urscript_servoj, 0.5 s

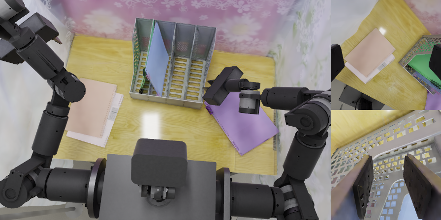R joints -124 -93 130 -117 -65 -14 34, 451 -163 136, 32 33 -89, -84 54 -10, 29. L joints -25 107 43 59 -112 134 -4, 414 402 430, 30 -3 -95, 61 -76 22, 86. Camera -12 -12 1239, 30 2 -95, 8 -100 1
servoj([-2.1694, -1.6248, 2.2728, -2.0423, -1.1301, -0.2468, 0.5907]) # right
rq_move(170) # right
servoj([-0.4440, 1.8649, 0.7581, 1.0384, -1.9478, 2.3326, -0.0647]) # left
rq_move(0) # left

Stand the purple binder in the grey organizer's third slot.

servoj([-2.1081, -1.6231, 2.2817, -2.0926, -1.1463, -0.3848, 0.6671]) # right
rq_move(171) # right
